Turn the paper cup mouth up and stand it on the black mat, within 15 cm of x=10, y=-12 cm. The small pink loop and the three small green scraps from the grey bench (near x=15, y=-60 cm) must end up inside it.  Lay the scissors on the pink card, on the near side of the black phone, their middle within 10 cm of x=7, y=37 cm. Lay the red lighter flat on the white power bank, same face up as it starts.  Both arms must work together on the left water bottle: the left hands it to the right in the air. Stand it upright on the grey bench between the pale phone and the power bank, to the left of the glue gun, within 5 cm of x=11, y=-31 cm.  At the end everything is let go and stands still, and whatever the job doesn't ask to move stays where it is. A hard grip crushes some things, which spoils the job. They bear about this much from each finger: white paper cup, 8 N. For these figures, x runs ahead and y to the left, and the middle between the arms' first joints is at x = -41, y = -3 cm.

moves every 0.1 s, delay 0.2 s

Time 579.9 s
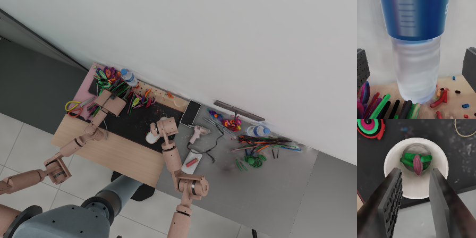C586 R475791255499600500563501577022e505724193 L422791326550525583585500448081e327773210

L510503519
L510502517
L507501512
L505500508e499490518
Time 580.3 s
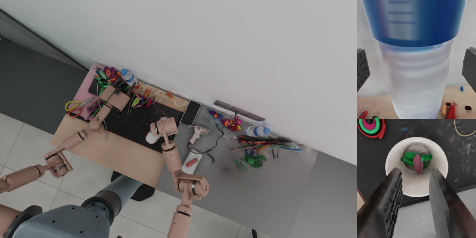C586 R475790255499600500563501577022e505723194 L427795334550525583585500448081e330768220

L502500504500500500471e495493515
L500499502501500501471
L500500501500500500489
L500500500500500500491
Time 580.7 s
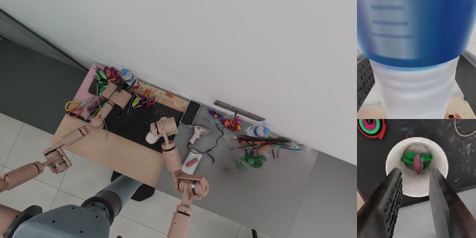C586 R475790255499600500563501577022e505723194 L429795337550524583586500448063e331764226

L500500500500500500491
L500500500500500500492
R501494503503499505540 L500495499
R502489506506499510540 L499490498
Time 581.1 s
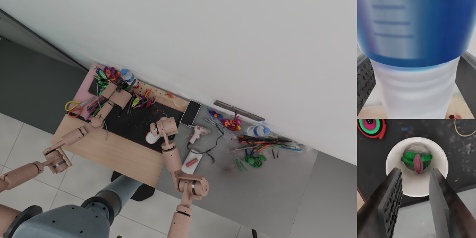C586 R475790255499600500563501577022e506724193 L429795337550524583586500448061e331764226

R506480511511499517534 L500482496500501500490
R508473515516497524520 L501476494500502499490e487502506
R511470516518498526506 L507475488499509498490e473498517
R511470515517499526500 L511477484500516500490
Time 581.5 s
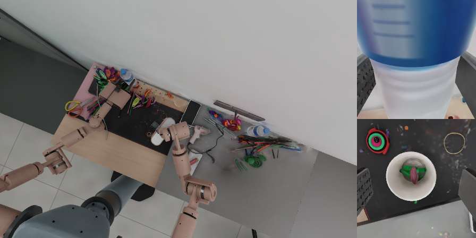C586 R475782259479597513560503580078e516728188 L429790335551525582585501447061e328765226

R510471515517498526500 L513477481499520499490
R510471515517498526500 L515477480500523500490
R510470515517498527500 L515477480501524500490
R509470515517498527500 L515478479501523501490
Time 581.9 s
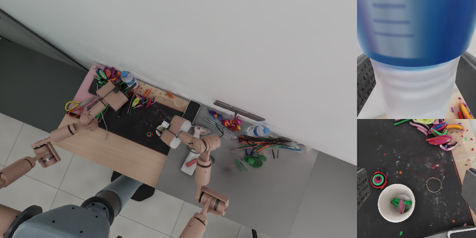C586 R478768266443575535555503584081e529738175 L435780328570525567569499428061e315761237

R508471514515498526500 L518482476501521501490
R507472514514498525500 L522485473501520500490
R504480510510499518500 L526490467500517500490
R502488506505499511500 L530495463500515500490
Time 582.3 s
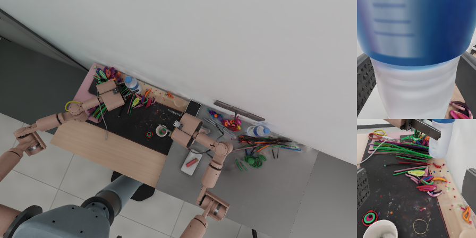C586 R483755272420537547550500586081e530745170 L443772317588525540542501409061e307747251

R500495503503499505500 L532498460500514500490
L533498459500513500490
L531497461500512500490
L530497462500511500490
